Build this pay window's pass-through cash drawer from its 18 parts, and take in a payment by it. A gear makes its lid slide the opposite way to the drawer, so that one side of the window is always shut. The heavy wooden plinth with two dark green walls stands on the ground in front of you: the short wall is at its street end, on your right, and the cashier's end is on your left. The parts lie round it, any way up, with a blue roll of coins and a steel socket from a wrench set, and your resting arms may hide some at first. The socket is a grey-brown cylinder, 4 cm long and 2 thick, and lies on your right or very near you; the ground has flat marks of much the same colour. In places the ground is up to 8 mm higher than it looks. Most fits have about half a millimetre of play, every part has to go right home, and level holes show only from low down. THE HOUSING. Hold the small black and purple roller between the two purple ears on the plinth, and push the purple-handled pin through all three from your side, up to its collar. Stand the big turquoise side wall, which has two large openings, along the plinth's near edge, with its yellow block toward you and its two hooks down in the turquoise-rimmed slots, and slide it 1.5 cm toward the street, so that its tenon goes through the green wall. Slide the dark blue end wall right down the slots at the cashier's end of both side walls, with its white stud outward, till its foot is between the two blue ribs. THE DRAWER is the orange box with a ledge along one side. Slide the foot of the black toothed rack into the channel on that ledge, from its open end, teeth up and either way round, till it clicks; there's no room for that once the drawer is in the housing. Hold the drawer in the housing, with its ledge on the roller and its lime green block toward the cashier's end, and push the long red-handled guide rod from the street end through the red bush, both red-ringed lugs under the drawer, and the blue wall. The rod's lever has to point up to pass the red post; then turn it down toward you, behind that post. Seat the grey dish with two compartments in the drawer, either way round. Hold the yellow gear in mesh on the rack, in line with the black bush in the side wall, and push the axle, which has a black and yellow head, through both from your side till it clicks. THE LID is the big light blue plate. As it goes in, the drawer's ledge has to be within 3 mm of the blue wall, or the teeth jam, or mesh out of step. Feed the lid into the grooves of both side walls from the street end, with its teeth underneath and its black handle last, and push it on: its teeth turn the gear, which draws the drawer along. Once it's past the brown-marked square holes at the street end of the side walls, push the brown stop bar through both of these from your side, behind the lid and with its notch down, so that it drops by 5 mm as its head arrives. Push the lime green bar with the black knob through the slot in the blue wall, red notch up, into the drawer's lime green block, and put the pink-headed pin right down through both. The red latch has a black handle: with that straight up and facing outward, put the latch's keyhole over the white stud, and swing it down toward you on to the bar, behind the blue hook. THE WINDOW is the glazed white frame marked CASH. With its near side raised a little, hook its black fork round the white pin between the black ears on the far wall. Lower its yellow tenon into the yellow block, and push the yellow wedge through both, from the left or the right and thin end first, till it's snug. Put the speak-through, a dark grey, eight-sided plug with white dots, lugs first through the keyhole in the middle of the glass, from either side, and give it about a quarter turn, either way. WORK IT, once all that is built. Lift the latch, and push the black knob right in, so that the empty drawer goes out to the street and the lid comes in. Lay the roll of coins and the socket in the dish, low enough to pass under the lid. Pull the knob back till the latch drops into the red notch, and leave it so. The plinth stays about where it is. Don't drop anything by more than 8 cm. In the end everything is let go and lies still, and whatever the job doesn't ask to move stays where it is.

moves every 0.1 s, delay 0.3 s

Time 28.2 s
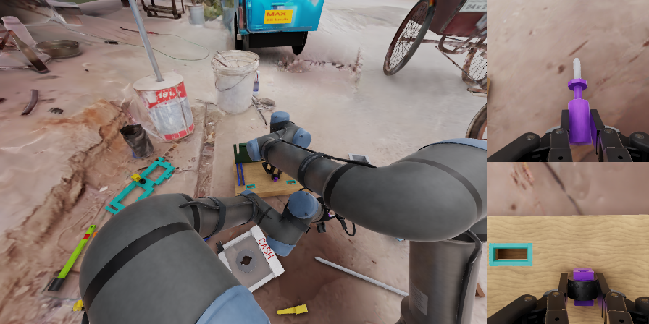C549 R534672377502597476401499489028 L575673327548584526515521403021

L479499510500463495490
L478498510501463493490
L478495509503464491490
L478493509504464490490
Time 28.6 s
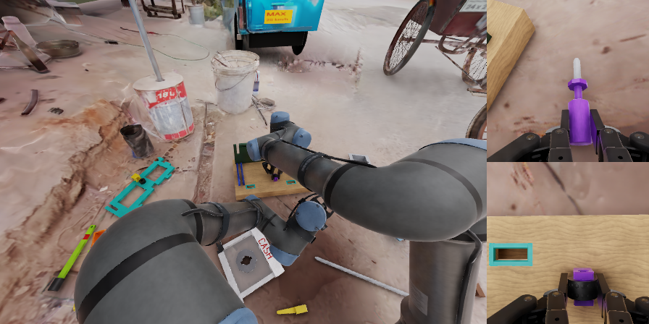C549 R534672377502597476401499489028 L568673331534584542559516421021

L478490507505465489490
L478489507506465487490
L473489513508466487490
L468489520509467488490
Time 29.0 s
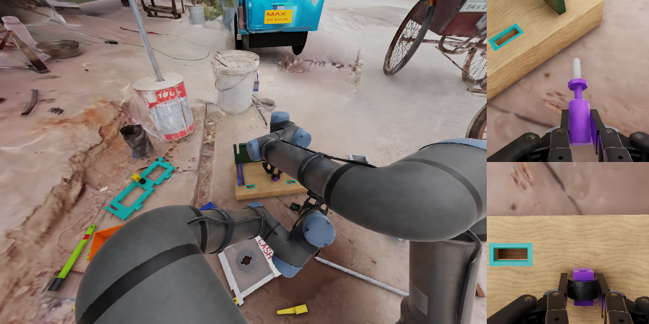C549 R534672377502597476401499489028 L560671335519579558590510457021

L462498533506475494490
L460505542502483500490
L466509539499491503490
L474506530499494503490
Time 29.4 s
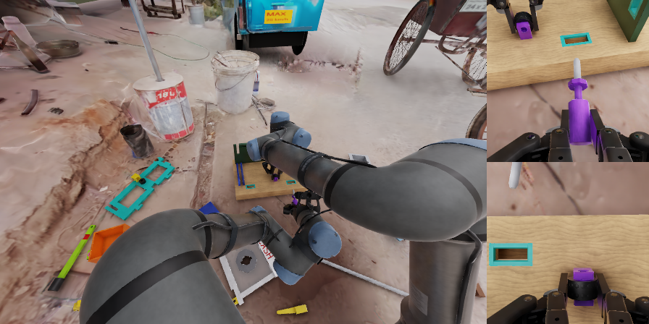C549 R534672377502597476401499489028 L549668340503571570600498498021

L486503515
L494501507
hold
hold
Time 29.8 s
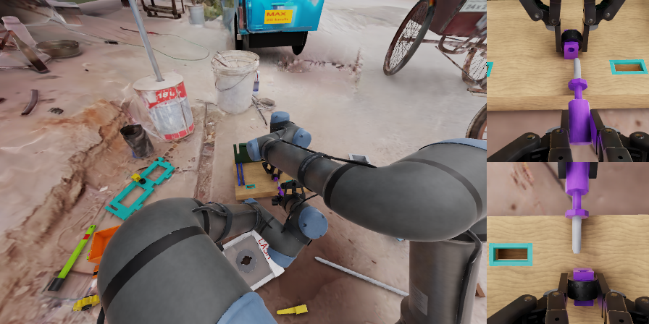C549 R534672377502597476401499489028 L537670352492571570599500511021

L500499504499500500490
L499499507497500500490
L499499508
L499498506
L500498505
L500498505
